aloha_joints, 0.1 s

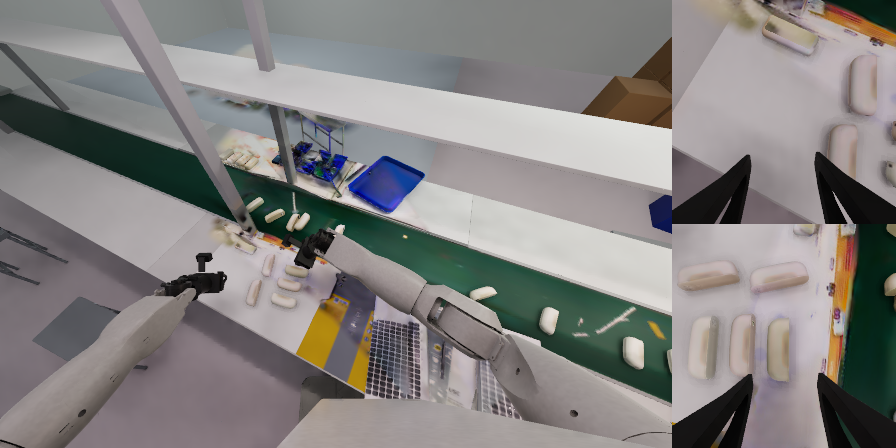R joints -35 -8 63 69 -7 -43 32, 560 206 155, 16 52 -84, 96 -27 1, 53. L joints -17 58 -10 -93 65 32 -12, 478 513 145, 55 2 -83, 4 -100 0, 54. Torso joints -100. Base. Camera 162 59 918, 60 0 -80, 0 -100 0
[-0.293, 1.006, -0.183, -1.622, 1.132, 0.555, -0.204, 0.60, -0.616, -0.141, 1.103, 1.196, -0.128, -0.751, 0.552, 0.59, -0.100, 0.000, 0.000, 0.000]

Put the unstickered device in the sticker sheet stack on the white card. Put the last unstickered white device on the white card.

[-0.293, 1.006, -0.183, -1.622, 1.132, 0.555, -0.204, 0.61, -0.614, -0.152, 1.101, 1.213, -0.129, -0.759, 0.554, 0.61, -0.100, 0.000, 0.000, 0.000]
